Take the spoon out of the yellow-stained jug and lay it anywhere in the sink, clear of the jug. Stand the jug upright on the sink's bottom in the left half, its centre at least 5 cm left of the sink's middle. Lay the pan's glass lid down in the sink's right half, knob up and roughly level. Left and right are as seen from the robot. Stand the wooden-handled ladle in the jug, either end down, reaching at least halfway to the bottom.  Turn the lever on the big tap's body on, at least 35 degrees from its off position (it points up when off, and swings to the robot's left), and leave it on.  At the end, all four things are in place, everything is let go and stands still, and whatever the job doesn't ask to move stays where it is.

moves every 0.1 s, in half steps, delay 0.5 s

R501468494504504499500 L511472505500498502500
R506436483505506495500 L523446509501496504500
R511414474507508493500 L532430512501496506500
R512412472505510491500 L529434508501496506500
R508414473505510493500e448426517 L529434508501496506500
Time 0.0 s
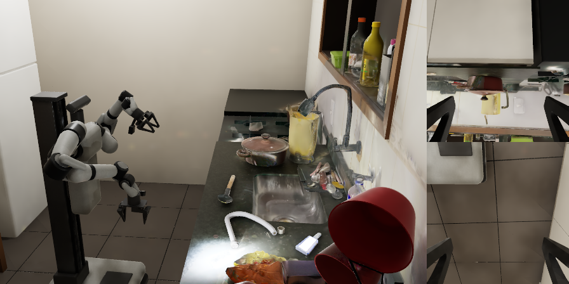C520 R412747661496600502599504486089e354657613 L427672767577562488514502599089e345688818

R509414477505508493500e448428521 L529432508501496506500
R510414472505508493500 L531430508501496506500
R505414475507510495500 L533428507498496500500e532432499
R501440482504508497500 L519444507500496502500
R511434478501506494500e483428510 L516440510503494504500
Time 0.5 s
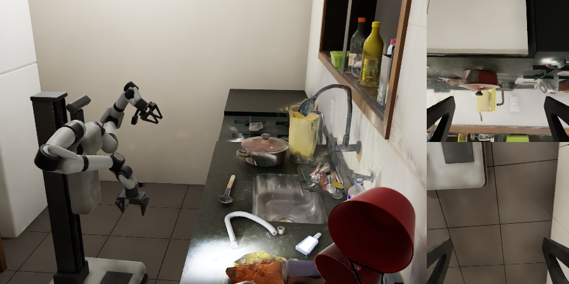C520 R412732659498600508598504481090e347647613 L432660769575565491510502599089e355679820

R510422482505506493500e480416513 L522432513503494508500
R511400480507508491500 L533420518500494502500
R512428486503506492500 L516434514503494504500
R504436483503506495500 L516436512505494505500
R502426484508508497500 L522434515503492508500
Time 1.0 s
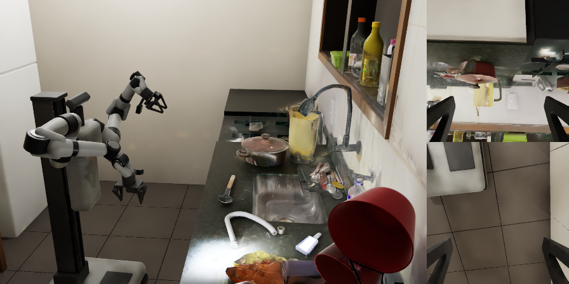C520 R412717654500599514597503476090e338633616 L438647770573568492509503600089e363666820

R499412478510510497500 L531418518501492504500
R503436481503508495500 L516434514503494504500
R506430483503506495500 L518438514505494505500
R507418481505508495500 L522432515505492507500
R505408477507510495500 L529418518503492508500
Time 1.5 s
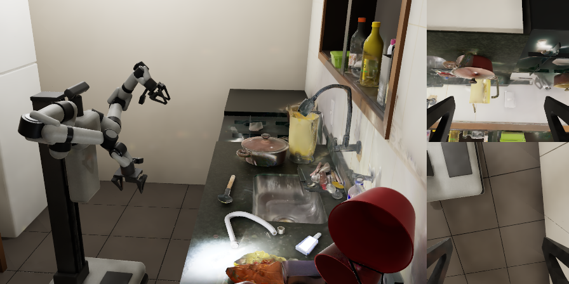C520 R413702652505598519596501472090e334618618 L443636771570571494506502600089e366652820

R506400475507510493500 L527406516503492506500
R511396476507508493500 L527406516505492505500
R510396474507508493500 L527408516505492505500
R508396475507510493500 L527406516505492503500
R509396477507510493500 L527406516504492501500
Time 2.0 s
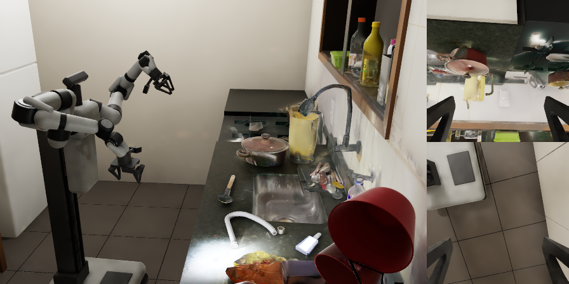C520 R412689649507597524594502466090e330604618 L449623774567574497503502600089e369635820

R510400474507510491500 L523414517504494501500
R507408477507508493500 L518428514503496504500
R507410477507508493500 L501456524507494505500
R509410479505508491500 L482472533508492503500
R506438483503506493500 L481474521506498497500
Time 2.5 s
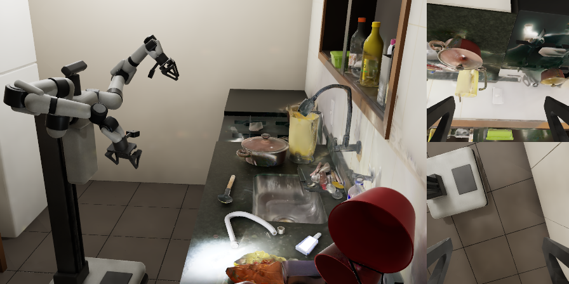C520 R413669645511594531592502460090e324591621 L456605777562578501496501600089e373612818

R504442485503506493500 L479474519505498493500
R503460490503504495500 L475490520508498497500
R506456485501506494500 L462506530510496497500
R503458490503506495500e491518505 L453492523511498492500
R505464489501504496500e495514505 L444482532511496490500e394446469
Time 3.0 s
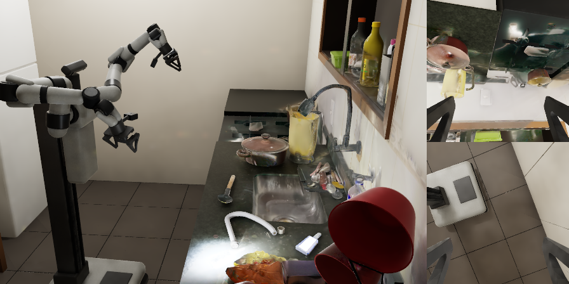C520 R414650640516592536589502455090e317588623 L457596783557582508490497599089e370596814

R503488493 L456492531511496492500e418468476
R497506496 L470516527508496501500
L477518522506496501500
R500494498 L480508515
R500494498 L484500512504500497500
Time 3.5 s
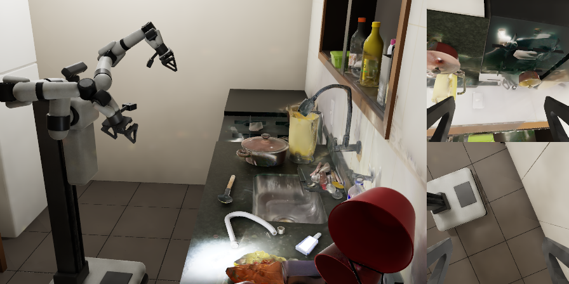C520 R414640638520591538588501452090e315589625 L451596789557581515487491599089e358587812

R502496498 L488504512
L489508510502498502500
L489508508
L489508508
L491510507502500502500
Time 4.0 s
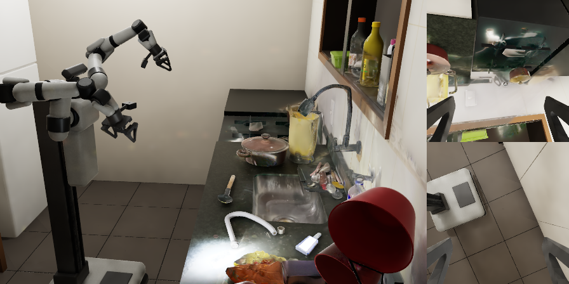C520 R414640637520590538587501451090e315591625 L444597794558579521483486598089e345583808

L493506507
L495506505
L497506505
L496506503
L496506503
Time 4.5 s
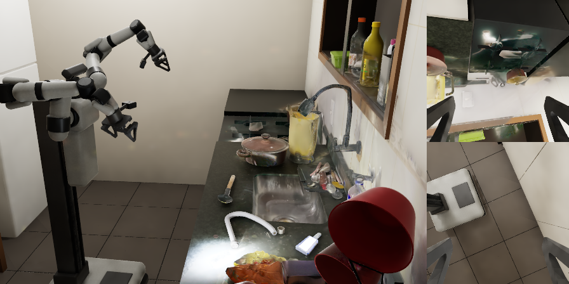C520 R414639637520590538587501451090e315590625 L442598796557579523482485597089e342582807

L498506502
L498504502
L498504502
L500504502
L500504502
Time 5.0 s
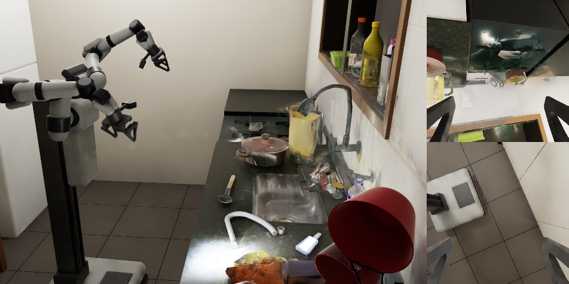C520 R414639637520590538587500451090e315590625 L441598797557579523482484597089e342582807

hold
hold
hold
hold
B504499501
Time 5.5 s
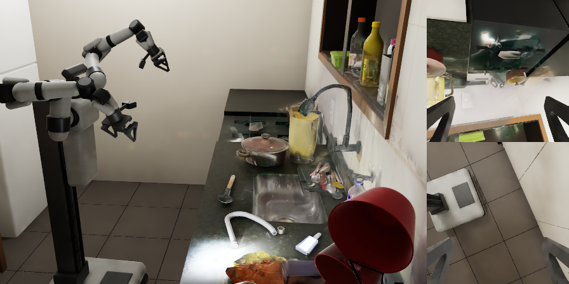C520 R414639637520590538587501451090e315590625 L441599797557579523483484597089e342582807

B509497501
B514496501
B517494501
B518494501
B519493501
B519494501
B519494501
B519494501
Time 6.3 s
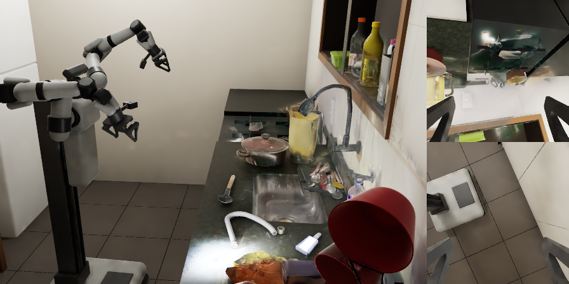C520 R416639637520590538587500451090e317590624 L443599796557579523483484597089e343582806

B519493501
B518493502
B518493502
B518493501
B519494501
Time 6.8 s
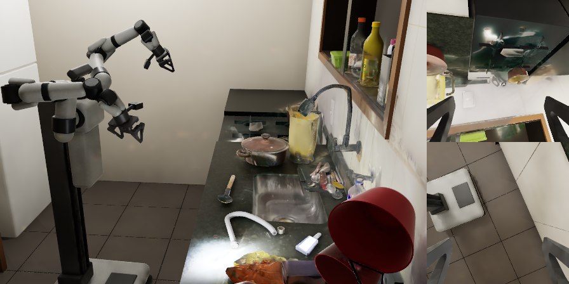C520 R422639634520590538587500451090e322590621 L448599794557579523482484597089e349582804

B519494501
B519494502
B519494502
B518493501
B518493501
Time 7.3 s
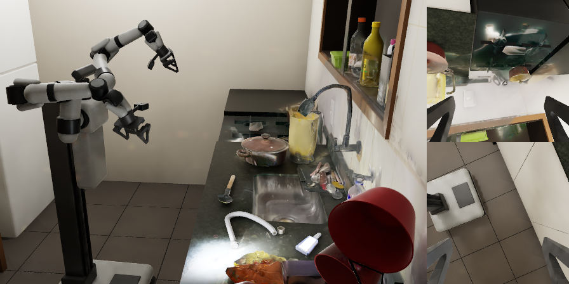C520 R428639632520590538588500452090e328590618 L453599791557579523482484597089e354582801

B518493501
B519494501
B519494501
B519494502
B519494502
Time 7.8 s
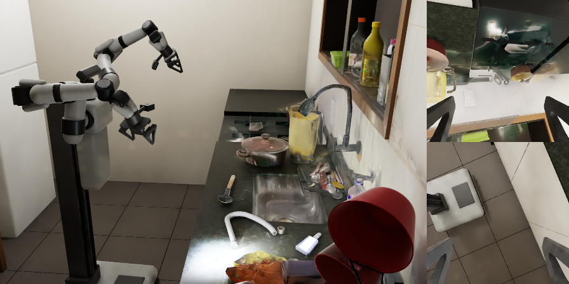C520 R434639629520590538588500452090e334590616 L459599789557579524482484597089e359582798

B518493501
B518493501
B518493501
B519494502
B519494502
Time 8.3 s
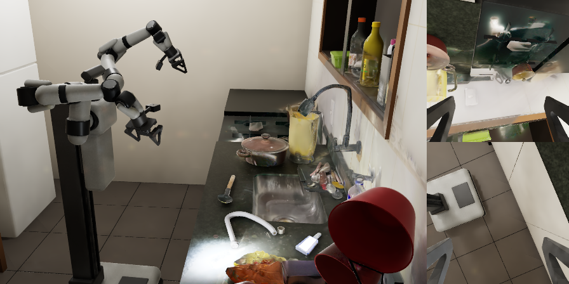C520 R440639627520590538588500452090e340590613 L464599787556579524481484597089e365582796

B519494501
B519494501
B519493501
B518493501
B518493501
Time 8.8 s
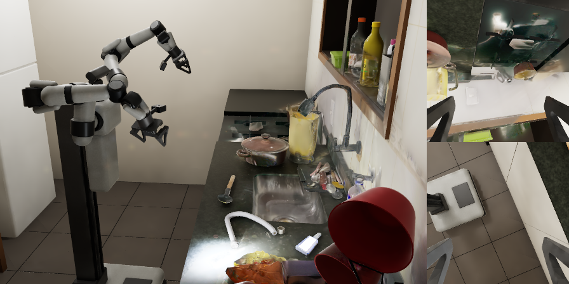C520 R445639624520590538588500453090e346590610 L470599784556579524481484597089e370582793

B518494501
B518494502
B519494502
B519494502
B519493501
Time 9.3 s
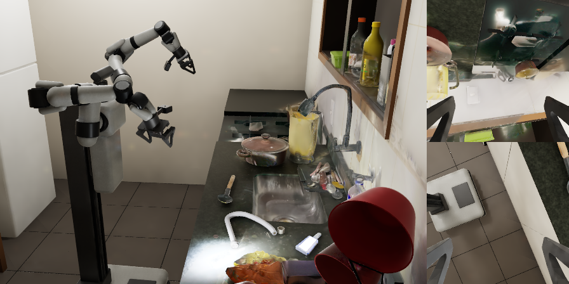C520 R451639622520590538588500453090e352590608 L475599782556579524481484597089e375582790

B519493501
B519493501
B519494501
B518494501
B518494501
